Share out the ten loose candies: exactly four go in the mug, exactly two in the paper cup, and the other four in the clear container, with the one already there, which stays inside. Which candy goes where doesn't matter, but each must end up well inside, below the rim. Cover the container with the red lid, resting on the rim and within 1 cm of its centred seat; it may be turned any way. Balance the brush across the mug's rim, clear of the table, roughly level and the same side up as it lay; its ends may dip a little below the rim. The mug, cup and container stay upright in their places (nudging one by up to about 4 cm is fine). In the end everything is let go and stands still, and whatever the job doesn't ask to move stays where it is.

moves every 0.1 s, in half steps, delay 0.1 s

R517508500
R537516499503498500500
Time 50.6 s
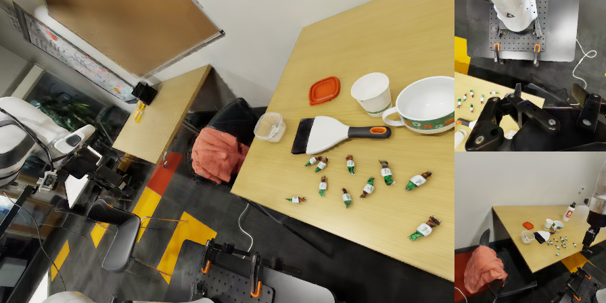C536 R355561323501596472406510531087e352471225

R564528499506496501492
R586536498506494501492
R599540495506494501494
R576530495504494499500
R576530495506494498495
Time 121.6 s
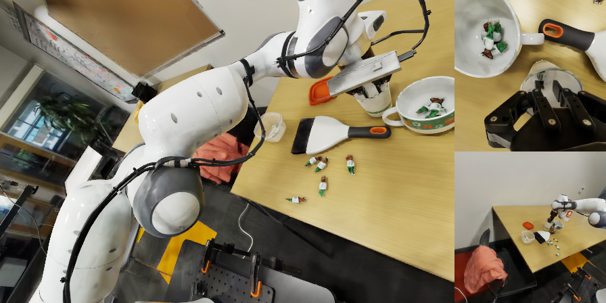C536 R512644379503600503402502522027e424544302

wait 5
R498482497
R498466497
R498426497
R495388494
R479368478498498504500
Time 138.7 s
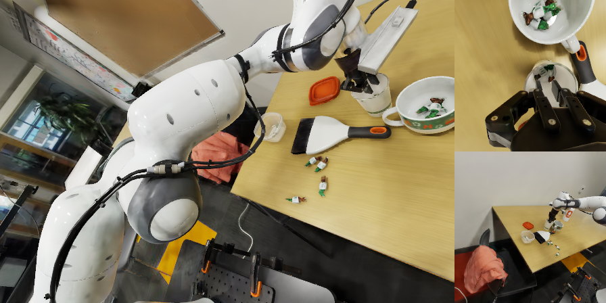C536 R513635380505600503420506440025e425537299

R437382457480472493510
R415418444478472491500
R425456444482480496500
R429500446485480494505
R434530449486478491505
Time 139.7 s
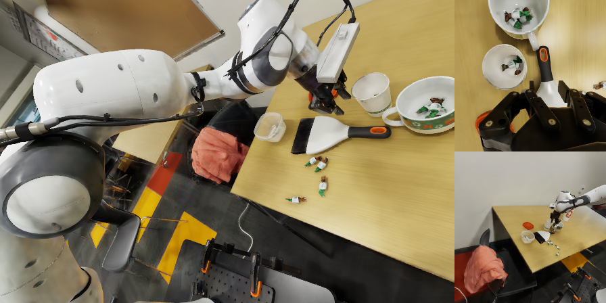C536 R494630367515598490439501421046e416508295

R480536497494486489505
R491532504494486489505
R496532508494486489500
R498534511496488491500
R502534516497490492500
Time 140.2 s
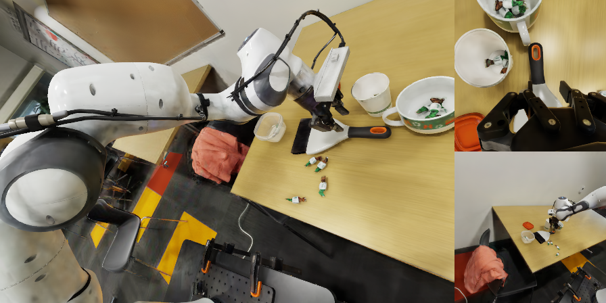C536 R489639363520597486446499416051e414508297

R504530519498492491500
R508526521500494493500
R510522523500494493500
R511522524500494493500
R511522524500494493500
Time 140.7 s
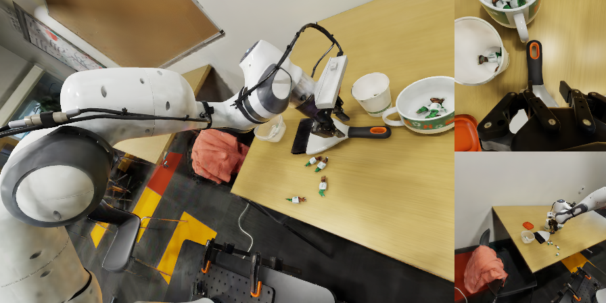C536 R488644362522596485449499414051e414510299

R510522527498494494500
R510518527498494494500
R512512529501496494500
R514508529501496494500
R514504529501498494500
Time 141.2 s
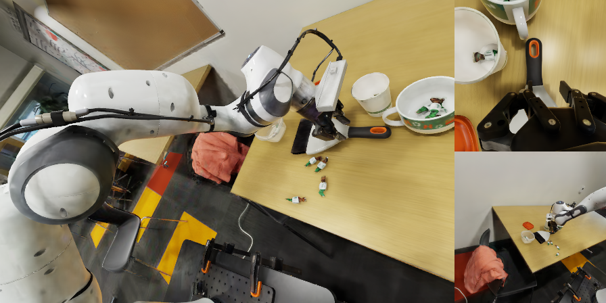C536 R487647362523596485451498413051e414511300

R516504528501498494500
R514504529501498494500
R513504528
R511504522
R507502512
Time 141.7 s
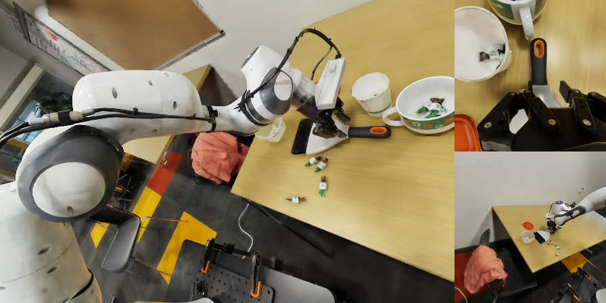C536 R488647364525596485452499412051e414513301

R505500504
hold
R499498496
R498496494
R498498494
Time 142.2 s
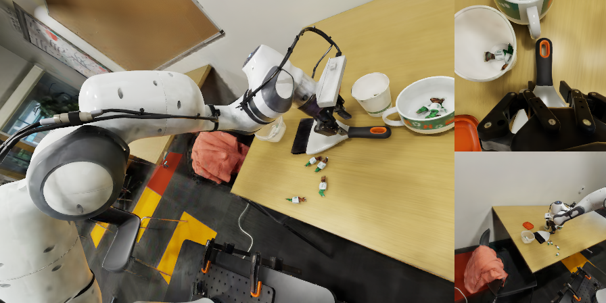C536 R489648366526596486452500412051e414514301

R498498494
R498498494
R498496497
R498496497
R499496498
R497496500
R497496500
R497496500
R497496500
R503514498
R509532496500502500500
R515554494
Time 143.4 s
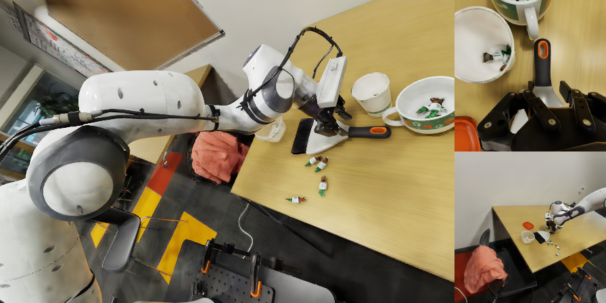C536 R489648365526596485451499413051e415515301

R520572493
R522572496
R522566503
R520546510
R517532512505500496500
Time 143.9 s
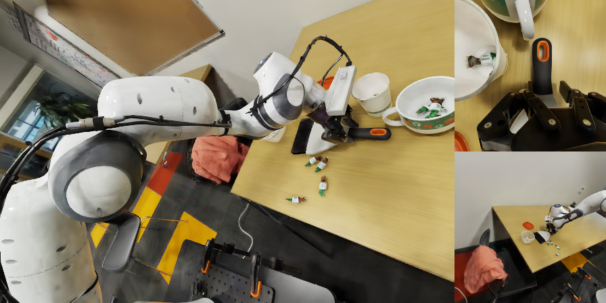C536 R491656362524596483450497413051e417520302

R515522514505500496500
R514516512505498496500
R511516512505498496500
R510516510
R509516508505498496460
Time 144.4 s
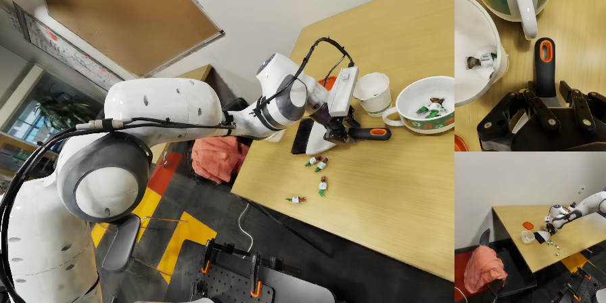C536 R491657363524596484450498413051e418522302

R508512504503500498460
R505508504502500499460
R502502503499500498462
R500500503499500498465
R498500501500500500465
